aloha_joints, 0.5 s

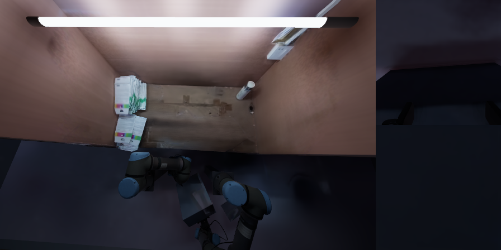R joints 255 13 60 -113 -125 154, -405 -174 -524, 77 38 -51, 45 -89 1, 87. L joints -6 47 69 -242 -134 -135, -80 -9 -596, -71 -37 -60, 43 -90 5, 87. Camera 214 -48 895, 25 3 -97, 4 -100 -2
[-0.099, 0.813, 1.204, -4.228, -2.332, -2.353, 1.00, 4.452, 0.230, 1.047, -1.980, -2.183, 2.680, 1.00]

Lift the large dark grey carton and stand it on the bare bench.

[-0.078, 0.838, 1.173, -4.195, -2.326, -2.379, 1.00, 4.451, 0.232, 1.045, -1.978, -2.183, 2.680, 1.00]
